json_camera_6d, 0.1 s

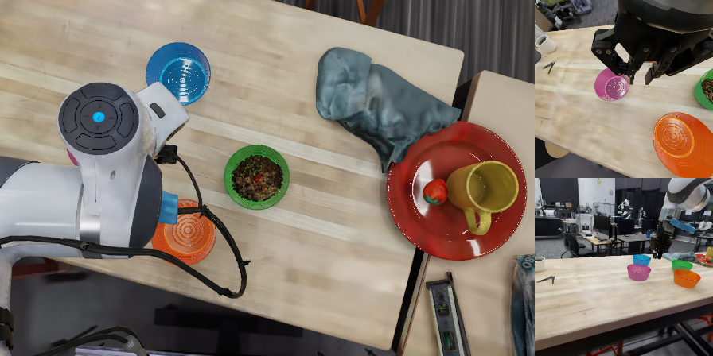R -220 -37 718, -20 5 98, 98 9 20, 31. Camera 823, 0 -5 -100
{"arm": {"position": [-0.220, -0.037, 0.718], "rotation": [0.080, -0.995, 0.064, 0.976, 0.092, 0.200], "gripper": 0.031}}

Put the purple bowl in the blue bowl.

{"arm": {"position": [-0.235, -0.075, 0.717], "rotation": [0.070, -0.996, 0.051, 0.969, 0.080, 0.234], "gripper": 0.032}}
